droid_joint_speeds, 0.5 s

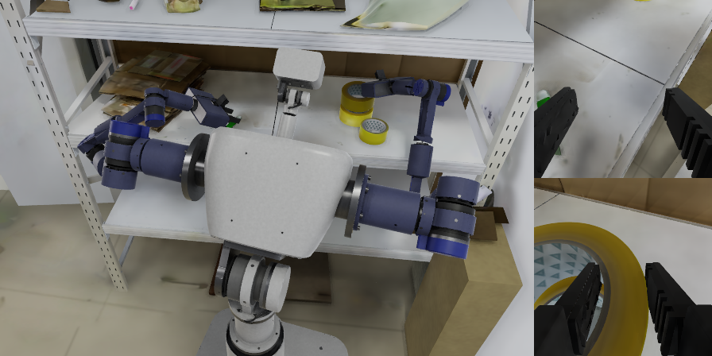R joints -5 88 86 -100 33 83 -19, 826 -149 119, 69 53 -49, 59 -80 -2, 24. L joints -7 50 -51 -144 -52 83 -34, 508 250 126, 61 -57 -55, -70 -71 -4, 47. Base. Camera -603 -213 981, 69 22 -69, 30 -95 0

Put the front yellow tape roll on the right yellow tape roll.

[0.05, 0.00, 0.02, 0.07, 0.01, 0.17, 0.07, 1.00, 0.00, 0.00, 0.00, 0.00, 0.00, 0.00, 0.00, 0.43, 0.000, 0.000, 0.000]
